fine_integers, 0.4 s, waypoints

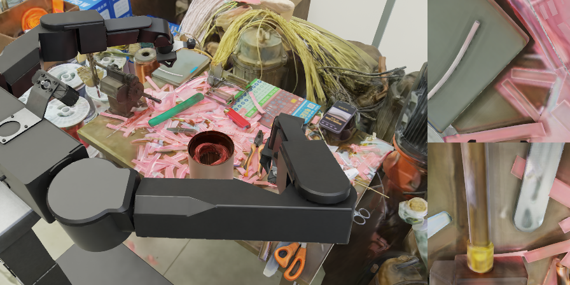R 441 -326 144, -1 0 -100, -26 97 1, 58. L 652 264 124, 30 16 -94, -66 -68 -33, 19. Camera -156 -570 930, 54 42 -73, 61 -79 0
44088,-32581,14364,4112,-31073,-65,5771,65153,26429,12417,-26344,10989,-3134,1929

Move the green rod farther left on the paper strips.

44077,-32577,14348,4128,-31064,-64,5837,61840,21537,11593,-28794,8025,-2046,3374
